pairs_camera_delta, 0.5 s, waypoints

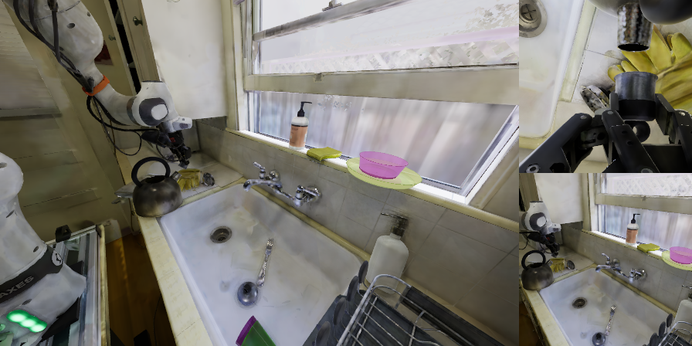R -365 -57 799, 3 76 64, -85 -32 41, 38. Camera 500, 1 -89 -46

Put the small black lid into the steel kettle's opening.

position x=-5 y=-2 z=-7 rotation rx=+0.7 ry=+0.1 rz=+1.0 grip=-38
